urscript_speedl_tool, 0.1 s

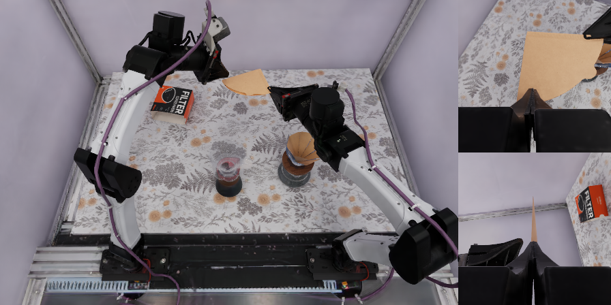R 108 615 556, -35 18 92, 7 98 -17, 0. L -20 589 596, 83 42 37, 41 -1 -91, 0. Camera 953, -1 86 51, 100 2 0

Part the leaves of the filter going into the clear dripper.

speedl(in_tool([0.000, 0.000, 0.000, 0.00, 0.00, 0.00]), a=5) # right
rq_move(255) # right
speedl(in_tool([-0.067, 0.014, 0.050, -0.07, -0.06, 0.01]), a=5) # left
rq_move(255) # left
